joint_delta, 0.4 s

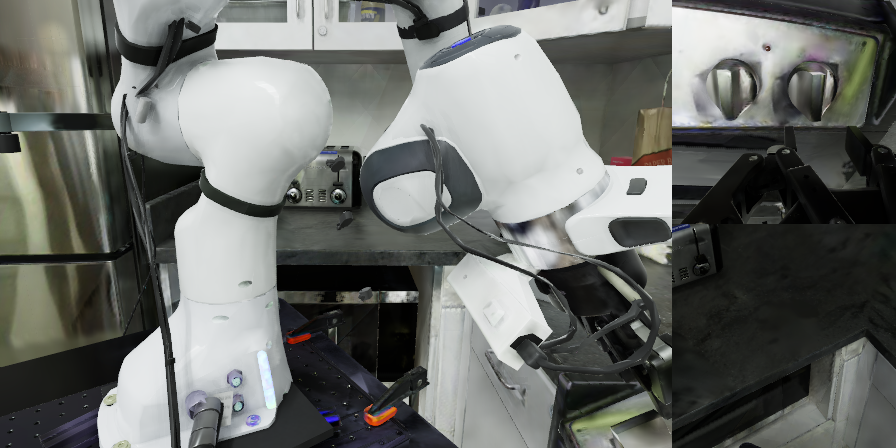R joints 30 -20 -90 -172 6 203 -39, 266 -337 60, 46 -30 -84, 56 83 0, 45. Camera -149 -447 298, 54 80 -26, 83 -56 0

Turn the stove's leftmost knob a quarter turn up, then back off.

done
